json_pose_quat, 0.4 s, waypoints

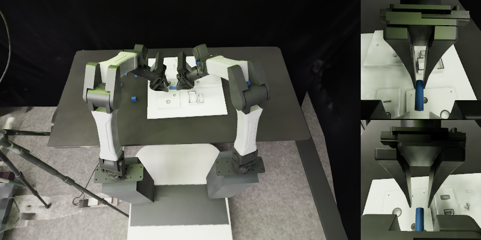R 381 -18 62, 7 81 -58, 100 -9 0, 11. L 386 42 60, -8 -82 -57, -100 8 2, 31. Camera -192 2 830, 46 -2 -89, -6 -100 -1
{"right": {"position": [0.381, -0.018, 0.062], "rotation": [0.311, -0.654, -0.600, -0.339], "gripper": 0.011}, "left": {"position": [0.386, 0.042, 0.060], "rotation": [0.349, 0.601, -0.649, 0.310], "gripper": 0.031}}

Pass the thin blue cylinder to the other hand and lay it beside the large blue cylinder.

{"right": {"rotation": [0.312, -0.655, -0.600, -0.338], "gripper": 0.000}, "left": {"position": [0.385, 0.019, 0.066], "rotation": [0.345, 0.600, -0.650, 0.314], "gripper": 0.030}}
